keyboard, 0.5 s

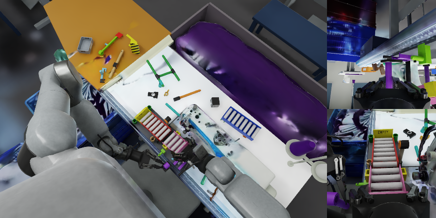R 64 998 188, -44 79 44, 70 -1 71, 80. L 4 1033 93, 90 31 -30, 31 1 95, 16. Camera 1086, 0 94 34, 100 0 0

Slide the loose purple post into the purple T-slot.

R> x40 L> d17 f18 s17 q3 l2 x16
